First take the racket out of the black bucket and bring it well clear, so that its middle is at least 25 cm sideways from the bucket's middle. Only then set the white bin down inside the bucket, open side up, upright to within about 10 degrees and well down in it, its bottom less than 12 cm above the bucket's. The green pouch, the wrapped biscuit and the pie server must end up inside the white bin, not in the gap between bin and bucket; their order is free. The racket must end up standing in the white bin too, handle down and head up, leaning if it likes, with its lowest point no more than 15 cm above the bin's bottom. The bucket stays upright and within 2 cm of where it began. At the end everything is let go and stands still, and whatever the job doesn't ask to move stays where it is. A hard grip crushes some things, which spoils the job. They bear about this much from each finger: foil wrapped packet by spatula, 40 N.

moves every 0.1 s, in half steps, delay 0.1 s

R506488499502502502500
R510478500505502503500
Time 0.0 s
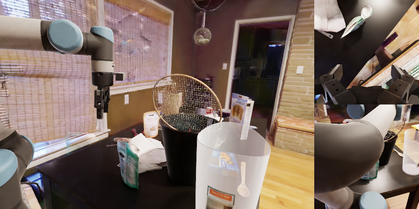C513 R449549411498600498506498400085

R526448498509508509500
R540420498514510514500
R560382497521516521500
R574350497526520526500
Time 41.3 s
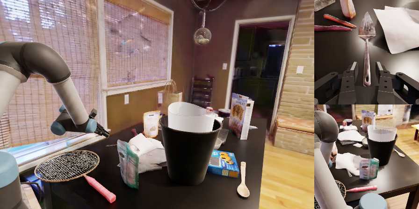C513 R425611513573564524530501405032

R497510496
R498506498
R500504498
hold
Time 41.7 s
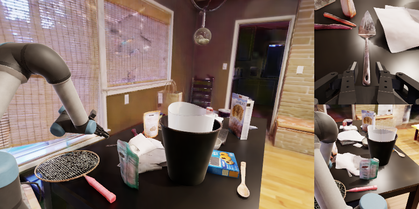C513 R425613513573564524531500405032

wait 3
R507510503
R513522506
R528550512
R539574516
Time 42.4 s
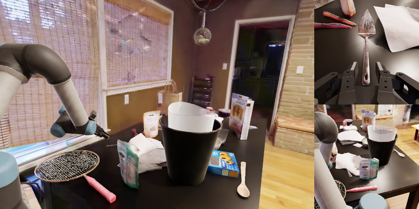C513 R426615513573564524531500405032

R541574516
R539568514
R530550512
R522536509
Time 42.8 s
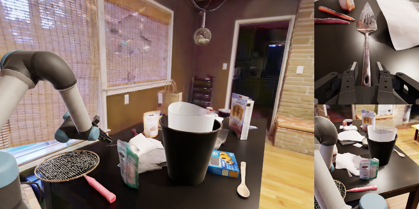C513 R430622514573564524531500405032

R515524508
R513518506
R509512505
R507506503
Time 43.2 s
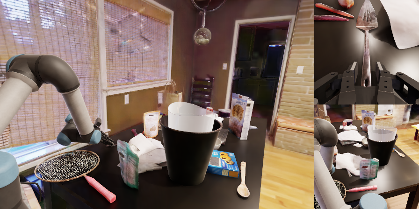C513 R432626515573564524531500405032

R505504503
R505500503
R503500504500502500468
R502498502500502500468
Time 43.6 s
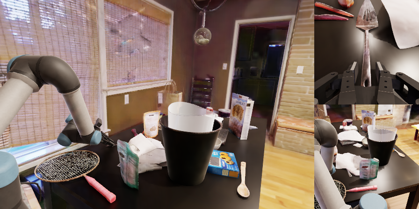C513 R432627515573564524531500405032

R502498502500502500468
hold
R500500500500500502476
R500500500500500502485
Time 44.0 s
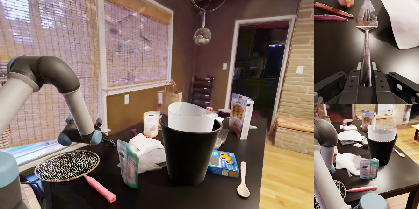C513 R432627516573564523530500405015

R500500500500500500485
R500500498500500500485
hold
R490490502
R481478505
R477438506
R473398508
R484350502500502502490
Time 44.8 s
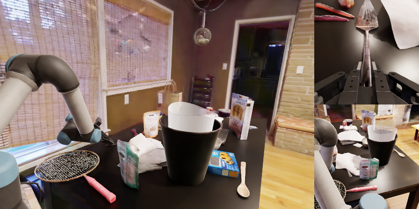C513 R431624516573564523530500405015

R493312493501502504490
R512290472500506512490
R527280455499510520490
R543278439496514527490
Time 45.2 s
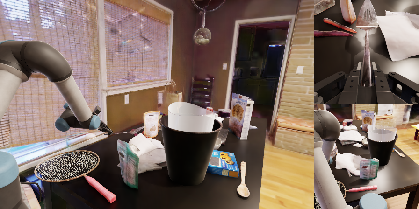C513 R430604516572566522529500404015

R553280427497516533490
R562280420495516535490
R566280417495518535490
R572280416495518535490
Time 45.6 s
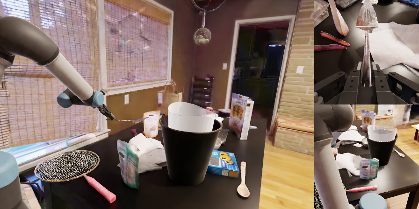C513 R437575507563576515522502402015

R574282418495518535490
R578282417495518535490
R581284419496518537490
R584284418498518537490
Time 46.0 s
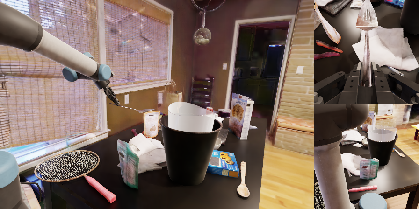C513 R447550497552585509514502401015

R587284420498518537490
R593288419498520537490
R599292418498522537490
R612304412502530540490
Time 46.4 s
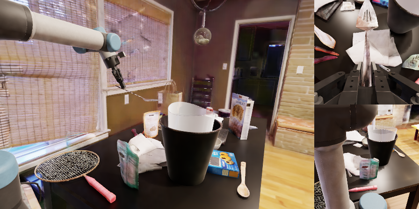C513 R458525488538592504505502400015

R625318408505538546490
R645350401512550549490
R662376396516562554490
R678414394521572555490
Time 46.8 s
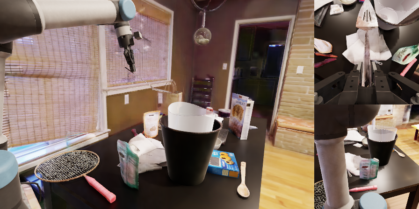C513 R474504477520598501488504401015

R690444394523580555490
R691494412527588555490
R690538430529594554490
R677588454530600552490
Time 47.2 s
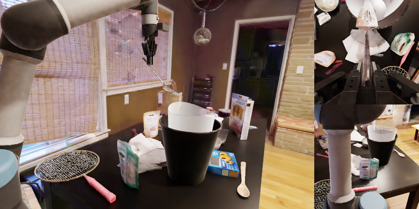C513 R496499466498600508454506411015

R668628474530602550490
R653658482527596546490
R641680484525592545490
R615700482520574537490
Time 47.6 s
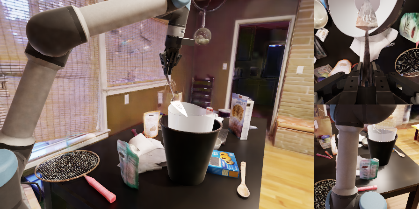C513 R514512463485597522424503435015

R592714480515560532490
R566726480510544527490
R546732481508532523490
R531720481505524519490
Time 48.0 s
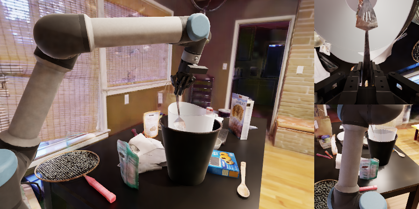C513 R526537460479592533410495458015

R522706484504518516490
R514670488502512512490
R509638491501508508490
R505600495501504504490
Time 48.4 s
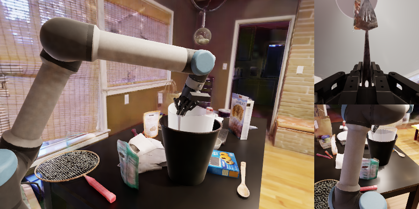C513 R530563458476590537407489466015

R502574498
R500548500
R500530500
R500518500
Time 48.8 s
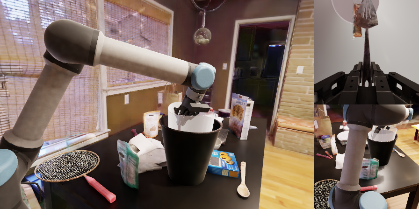C513 R530571458475589537406488467016

R500512502
R500508502
R500506502
R498504502
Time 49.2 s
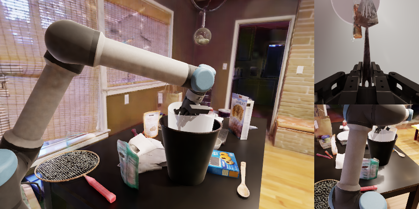C513 R530572458475589537406488467016

hold
hold
hold
hold
R500498500500500500521
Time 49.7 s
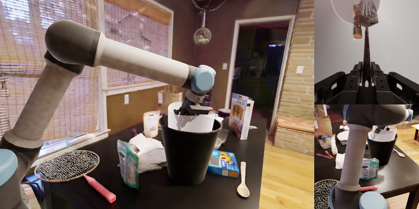C513 R530572458475589537407488467016

R500498500500500500521
R500498500500500500521
R500498500500500500521
R500498500500500500519
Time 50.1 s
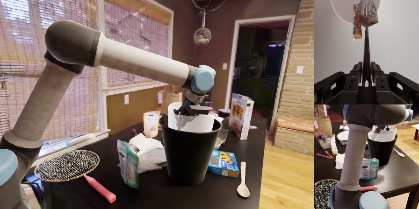C513 R530572458475589537407488467025

hold
hold
hold
hold
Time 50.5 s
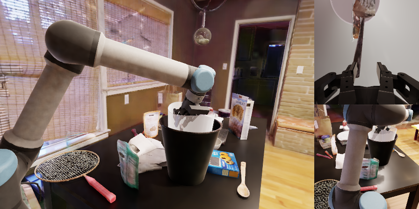C513 R530572458475589537407488467036

R503484495
R503470493497500496500
R506432485497500492500
R507394479494500489500
R508348470491500483500
R509312464489500479500
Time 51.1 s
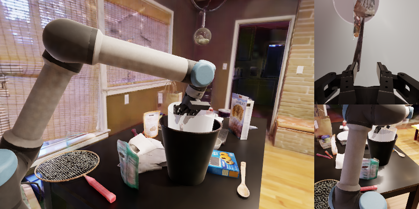C513 R530564456478591536406490467036

R495298454486496476500
R480294446482494474500
R431334432478484473500
R386372420472478474500
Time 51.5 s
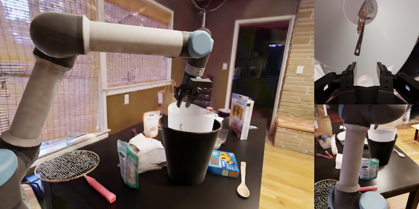C513 R529541451486594530406497466036

R344420409468470475505
R315458403466466475505
R300498399466462477507
R294530398468462479507
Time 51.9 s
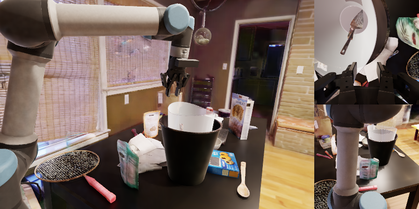C513 R514532442492598517410501456038

R301570403475464480505
R312604410479468481500
R332640421487472484500
R352666430494476485500
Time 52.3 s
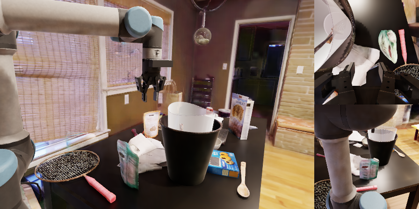C513 R490538431499600505417502444043

R375674440500480488500
R393672450502482490500
R417642462503486491500
R439612471503490493500
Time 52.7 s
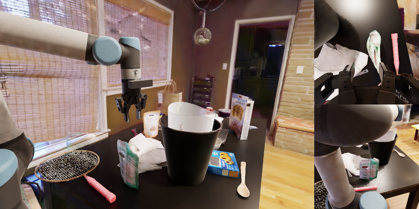C513 R473560423504600504423506436044

R460572480501494496500
R476544488
R489522492
R493512495
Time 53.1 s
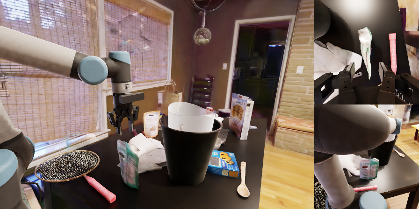C513 R468568421506600505425508434044

R497506496
hold
hold
hold
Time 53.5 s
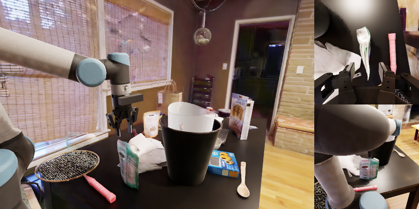C513 R468569420506600505425508434044

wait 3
R502514502
R504530501
R507564503
R509592503
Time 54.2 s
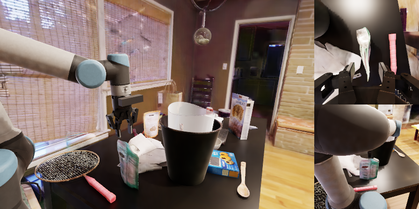C513 R468571420506600505425508434044

R509598503
R507592503
R504568501
R502544502
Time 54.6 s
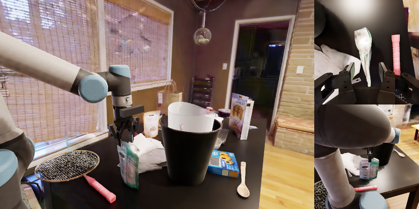C513 R469581420506600505425508434044

R500524500500498500460
R500512500500498500460
R500506500500500500460
hold
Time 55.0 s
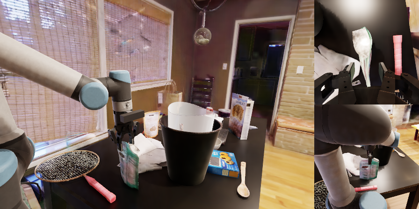C513 R469585420506600505426508434035

R500502500500500500465
R500500500500500500479
R500498500500500500490
R500498500500500500491
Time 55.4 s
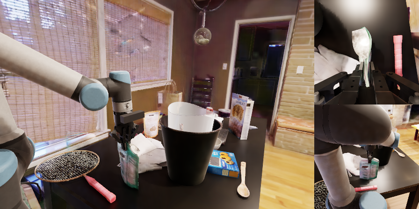C513 R469586420506600505426508434009

R500498500500500500491
R498484500
R498470500
R500428502
R502390502500496500491
R509342505500486498491
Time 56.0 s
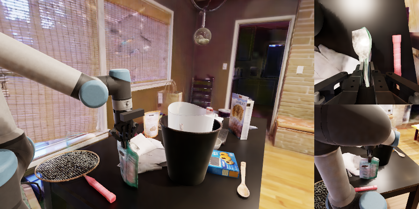C513 R469581420506600505426508434009

R515306506499476496491
R524282508497458492491
R532268509494444489491
R536262511494434487491
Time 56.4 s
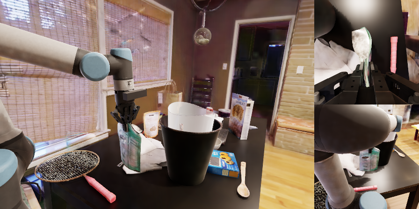C513 R472558421507600505434508425009

R540258512492426487491
R543256514492422487491
R543256514492420485491
R551260516492420485491
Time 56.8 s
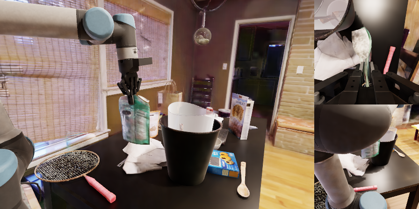C513 R476533422510599505456509410009

R557264517492418485491
R593290524492420487491
R624316531490420489491
R664368537491430491491
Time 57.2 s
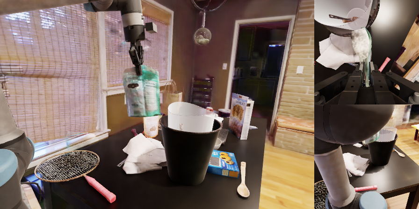C513 R486503425515599505493507400009

R693412543491438495491
R714454546491446497491
R726482548494452499491
R714518546494458501491
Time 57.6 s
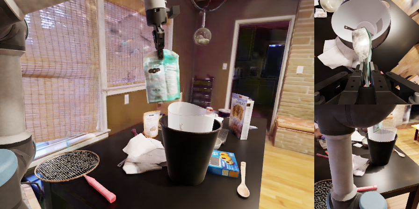C513 R506493430515599506516503401009

R697546542494464503491
R653602531493474509491
R613648523492484513491
R577688516493490517491
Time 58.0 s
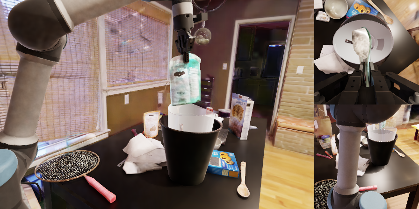C513 R529498435513599505531501405009

R554712512491496520491
R540728508493498519491
R529736506493498517491
R521740503496498513491
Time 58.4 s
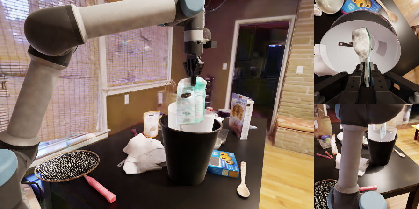C513 R538525436504600502533500406009

R512742502498498510491
R508728501499500506491
R504712499
R500674500
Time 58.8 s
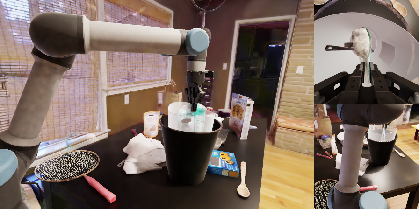C513 R539553437500600500534500406009

R500638498
R498600498
R500572500
R500546500
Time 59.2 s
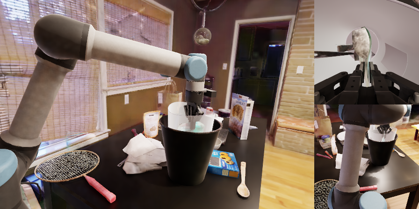C513 R539569436500600500533500406009

R500528500
R500518500
R500512502
R498508502
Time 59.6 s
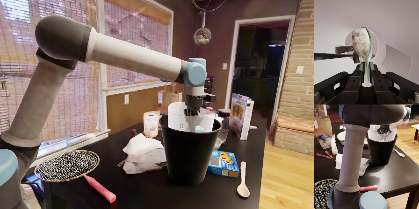C513 R539572436500600500533500406009

R498508502
R498508502
R498508502
R498508502
R498508502
R498506502
R498506502
R498506502
R498506502
R498506502500500500535
R498506502500500500535
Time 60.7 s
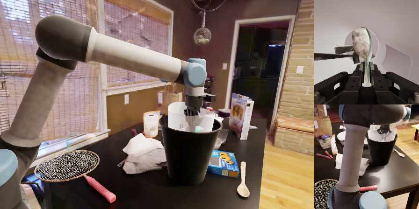C513 R540572436500600500533500406009

R498506502500500500535
R496506503500500502535
R496504503500500502531
R498502502500500502516
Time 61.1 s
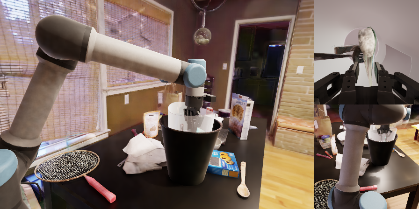C513 R539572436500600500533500406042

hold
hold
hold
hold
